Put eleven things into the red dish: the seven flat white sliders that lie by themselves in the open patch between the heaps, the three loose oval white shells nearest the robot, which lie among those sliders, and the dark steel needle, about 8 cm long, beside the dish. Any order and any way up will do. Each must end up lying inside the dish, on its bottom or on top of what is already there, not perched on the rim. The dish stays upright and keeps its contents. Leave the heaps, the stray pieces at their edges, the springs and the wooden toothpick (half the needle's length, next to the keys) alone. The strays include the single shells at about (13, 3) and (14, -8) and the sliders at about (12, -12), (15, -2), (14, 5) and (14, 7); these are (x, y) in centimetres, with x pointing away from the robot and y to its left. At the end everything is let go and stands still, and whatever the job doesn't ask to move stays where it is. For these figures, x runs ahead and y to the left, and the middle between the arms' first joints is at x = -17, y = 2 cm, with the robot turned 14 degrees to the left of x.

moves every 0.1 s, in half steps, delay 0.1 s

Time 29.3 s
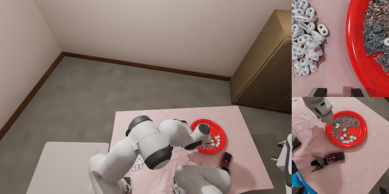C556 R660712308476595521566500576079e575649228 L571788336498600498598502519026e498655302

L333496412505432496500
L351504421505438496500
L397518446505452496500
L436530466504462498500
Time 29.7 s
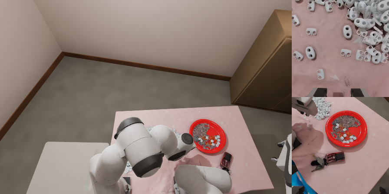C556 R660712308476595521566500576079e575649228 L547790324498600498587502549026e491646296

L474524485504476498500
L497516498504486498500
L508510503505492496500
L512508503505494496500
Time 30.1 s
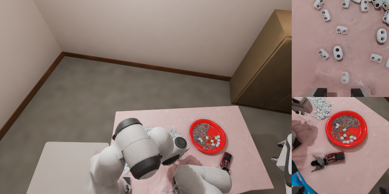C556 R660712308476595521566500576079e575649228 L543791322498600498583502556026e490645295

L511510502505494496500
L511510502504496498500
L507510500
L506510499
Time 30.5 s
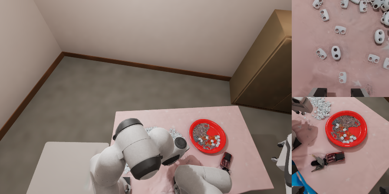C556 R660712308476595521566500576079e575649228 L543792321500600500582500557026e491646294

L506506502
L505502503
L504500505
L505498503
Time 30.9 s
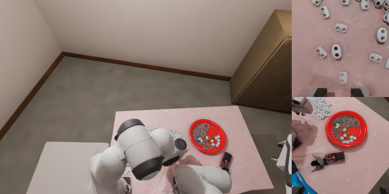C556 R660712308476595521566500576079e575649228 L544793321500600500582500558026e492646294

L503498502
hold
hold
hold
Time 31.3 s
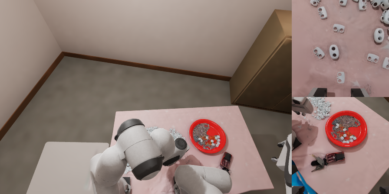C556 R660712308476595521566500576079e575649228 L544793322500600500582500558026e492647295

hold
L500516504
L499526509
L500534512
L501536513
L501530513
L502526508
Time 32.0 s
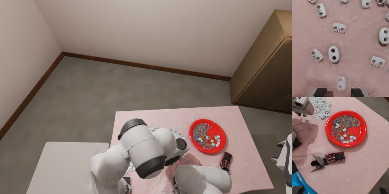C556 R660712308476595521566500576079e575649228 L544797323498600500581501558026e495649296

L503522507
L502518504
L502514504
L501512503
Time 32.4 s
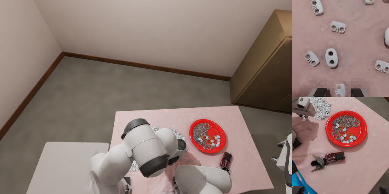C556 R660712308476595521566500576079e575649228 L544800323498600500581501558026e497652297

L501510503
L501508503
L502506501
hold
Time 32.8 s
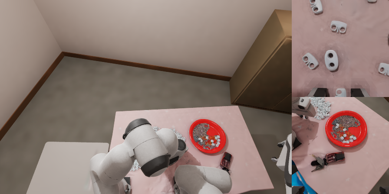C556 R660712308476595521566500576079e575649228 L543802323498600501581501558026e498653298

hold
hold
L502500501500502496495
L502500501500502496495
L500500500499502497494
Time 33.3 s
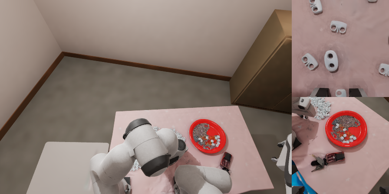C556 R660712308476595521566500576079e575649228 L543802324499600501581501558019e498653298

L498500499499502497494
L498500499499500497494
L498500499498500499495
L497500498500500500495
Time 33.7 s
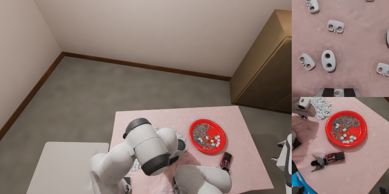C556 R660712308476595521566500576079e575649228 L544802324500600500582500558010e498653299

L497500498500500500495
L497500498500500500495
L497500498500500500495
L497500498500500500507
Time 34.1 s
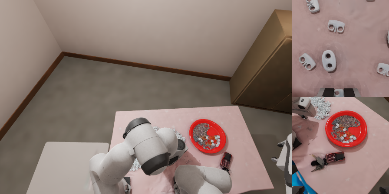C556 R660712308476595521566500576079e575649228 L544802324500600500582500558010e498653299

hold
hold
hold
hold
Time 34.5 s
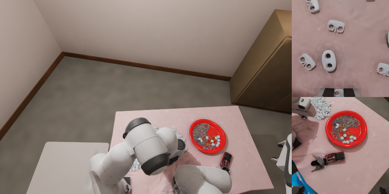C556 R660712308476595521566500576079e575649228 L544802324500600500582500558010e497652299

L498488499
L497476498
L504444500
L511414502
L551396521
L588392537
L622416562
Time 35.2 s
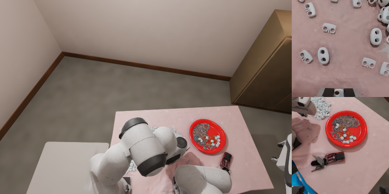C556 R660712308476595521566500576079e575649228 L549793326501600500582499558010e495650297

L643448577
L646480591
L646504603503500507500
L639518617502500508500
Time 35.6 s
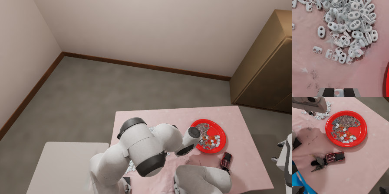C556 R660712308476595521566500576079e575649228 L573784339503600499581498558010e498653300

L635522630502502508500
L622528633503502507500
L609532630503502507500
L578542597503502507500
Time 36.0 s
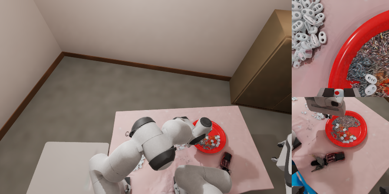C556 R660712308476595521566500576079e575649228 L589788356503600499581499558010e507666306

L554552568503502507500
L531544537503502507500
L518532516503502507500
L510514506503502507500
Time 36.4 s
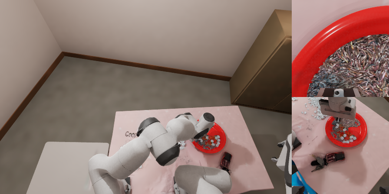C556 R660712308476595521566500576079e575649228 L594797362502600499581499558010e511676311

L507500504504502505500
L507490504504502505500
L505486503504502505500
L504486505504502505520
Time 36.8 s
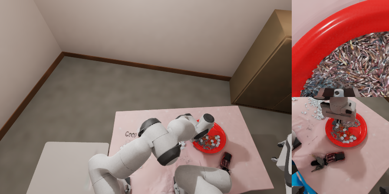C556 R660712308476595521566500576079e575649228 L594798362502600499581499558010e512678311

L502486504504502505520
L502488504504502505513
L502488504504502505500
L502488504504502505500
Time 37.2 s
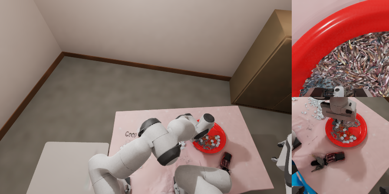C556 R660712308476595521566500576079e575649228 L594797362502600499581499558030e512678311

L501490503504502505500
L498494503
L496496502
L497498501
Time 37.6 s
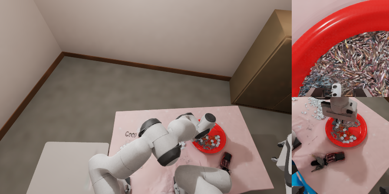C556 R660712308476595521566500576079e575649228 L595796362500600500582500557030e513678311

hold
hold
hold
L497480498
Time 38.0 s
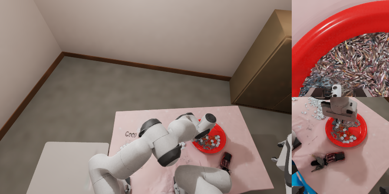C556 R660712308476595521566500576079e575649228 L595796362499600500582500557030e513677310

L497460498500504500500
L466442478500514500500
L433430460500524500500
L386444429498538499500
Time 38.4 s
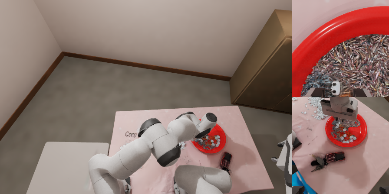C556 R660712308476595521566500576079e575649228 L592791361499600502585500553030e509671309

L350458404498548499500
L328474387497556498500
L319484379497558498500
L316484380496558495500
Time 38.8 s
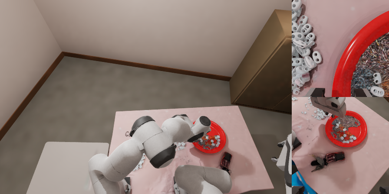C556 R660712308476595521566500576079e575649228 L575788350497600501594502533030e502659305

L318484383497558493500
L320482387497558493500
L321482390499560494500
L338490401499556494500
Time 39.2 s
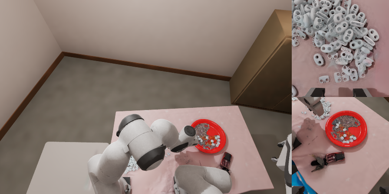C556 R660712308476595521566500576079e575649228 L550789335497600500600503505030e491648301

L355500412500552493500
L397514439500542493500
L433528460502532494500
L467522481500520496500
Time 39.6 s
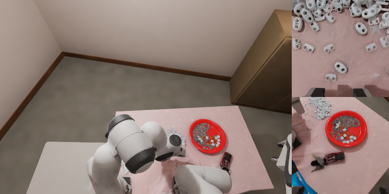C556 R660712308476595521566500576079e575649228 L533791324498600500599502484030e484643298

L487514494500512496500
L496508502500508496500
L498506503500506496500
L498506503500506496500
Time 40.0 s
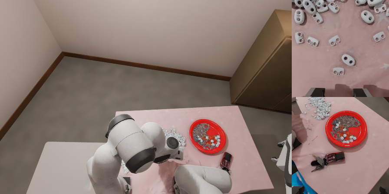C556 R660712308476595521566500576079e575649228 L531792322498600500598502481030e484643299

L498506503500506496500
L496506502
L494506501
L496504500
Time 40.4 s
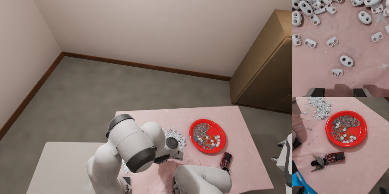C556 R660712308476595521566500576079e575649228 L531793323500600500598500478030e484644299

hold
hold
L501496498
L502496497
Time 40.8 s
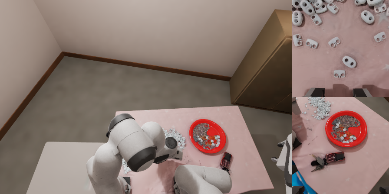C556 R660712308476595521566500576079e575649228 L531793323500600500598500478030e485644300

L501496498
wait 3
L501512506
L502524508
L503532509
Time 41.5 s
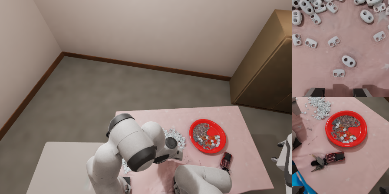C556 R660712308476595521566500576079e575649228 L531793323500600500598500478030e485645300

L504540512500498500500
L505538515
L506536516
L506534516
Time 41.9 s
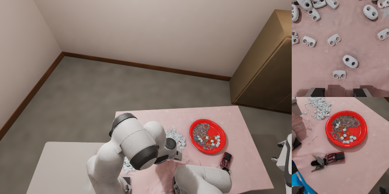C556 R660712308476595521566500576079e575649228 L531796323501600500598499479030e487646302

L507530514
L507528514
L506526513
L506524513
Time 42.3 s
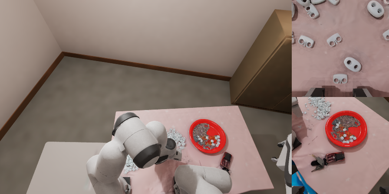C556 R660712308476595521566500576079e575649228 L531799323501600500598499479030e489648303

L504522512
L504520512
L507516512
L507514512
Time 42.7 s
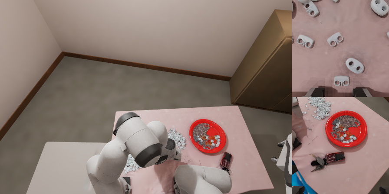C556 R660712308476595521566500576079e575649228 L530800323501600499598499479030e490649304

L507512512
L507512512
L508512510
L507510504
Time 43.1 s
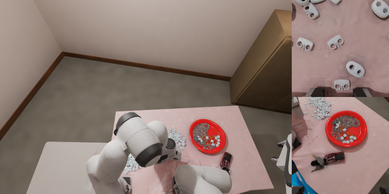C556 R660712308476595521566500576079e575649228 L530801325501600500598499479030e491650304

L504508500
hold
hold
hold
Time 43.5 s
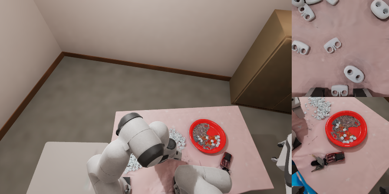C556 R660712308476595521566500576079e575649228 L531802325500600500598500478031e492651304

hold
L500500500500498500495
L500498500500498500495
L501498498500498500494
L505500496500500500494
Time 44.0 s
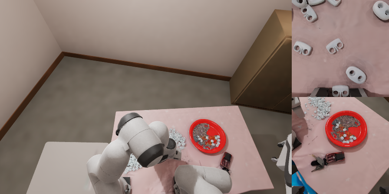C556 R660712308476595521566500576079e575649228 L531802325500600501598500479021e492651304

L502500497500498500494
L503498495500498500494
L500498496500498500494
L499498497500498500495
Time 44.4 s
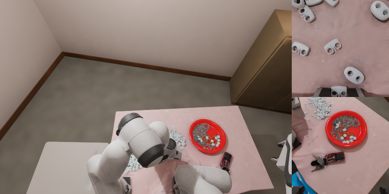C556 R660712308476595521566500576079e575649228 L531802325500600501598500478016e493651304

L499498497498498499495
L499498497498498499507
L499498497
L499498497
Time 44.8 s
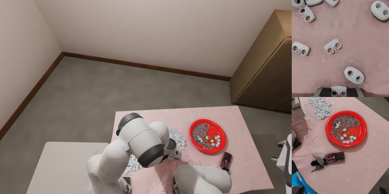C556 R660712308476595521566500576079e575649228 L531802325500600501598500478016e493651304

L499498497
L499498497
L499498497
L499486497
L499476497500496500500
L506444499500490500500
L512412500500486500500
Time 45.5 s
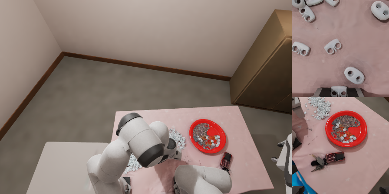C556 R660712308476595521566500576079e575649228 L531801325501600501598500479016e491650303

L556394510499480502500
L593388522499474502500
L630412531497470501500
L653444536497470501500
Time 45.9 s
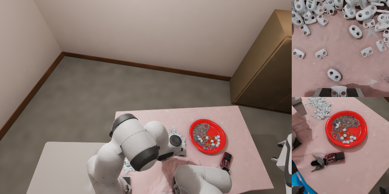C556 R660712308476595521566500576079e575649228 L543789329501600502599500489016e488646300

L663476535497470501500
L667498536496470502500
L669514540493468503500
L672518546493468503500
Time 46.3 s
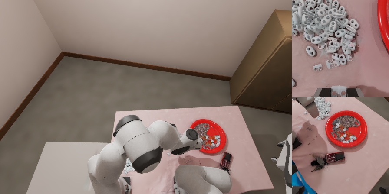C556 R660712308476595521566500576079e575649228 L569784335501600503600499504016e495652301

L672518554493468503500
L673512556496468502500
L663516553496470502500
L654522549496472502500
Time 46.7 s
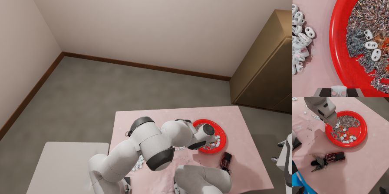C556 R660712308476595521566500576079e575649228 L593787344500600503598499518016e506665304

L614536533494478501500
L581548521494484501500
L545542508494490501500
L523530501494492501500
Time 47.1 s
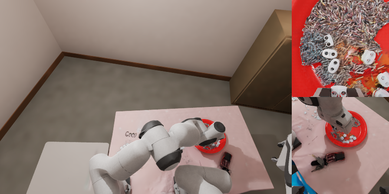C556 R660712308476595521566500576079e575649228 L604794348500600503597499525016e513675307

L514510497494494501500
L510496495496496500500
L509484494496496500500
L507480493496496500500
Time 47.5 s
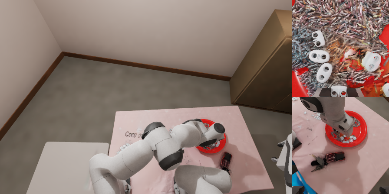C556 R660712308476595521566500576079e575649228 L604798348500600502597500525016e516680307

L507480493496496500514
L505482492496496500511
L505482492496496500506
L504482493
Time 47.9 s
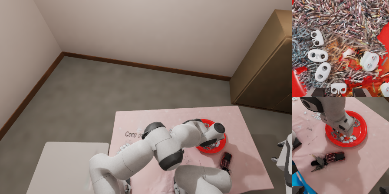C556 R660712308476595521566500576079e575649228 L605798348500600501596499527025e516680307

L500484496
L498488496
L496492500
L493494500
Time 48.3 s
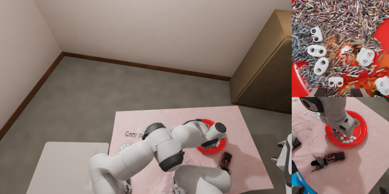C556 R660712308476595521566500576079e575649228 L606796347500600501596500528025e516680306

L493498500
L494500498
L494500498
L495502497
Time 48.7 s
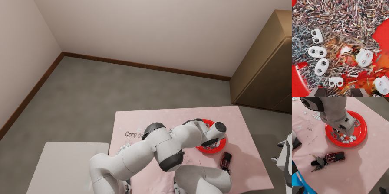C556 R660712308476595521566500576079e575649228 L606796348500600501596500527025e516680306

L495500497
L497500498
hold
hold
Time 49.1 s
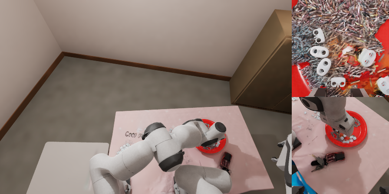C556 R660712308476595521566500576079e575649228 L605796347499600501596501527025e516679306

hold
L500482500
L500464500500496500500
L468448491500490500500
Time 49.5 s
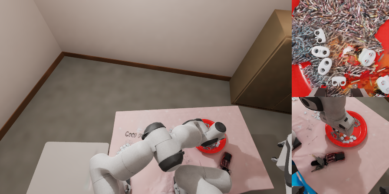C556 R660712308476595521566500576079e575649228 L605794347500600501596500527025e514676306

L435436482500484500500
L386448467499476502500
L349464458500470500500
L325480450502466501500
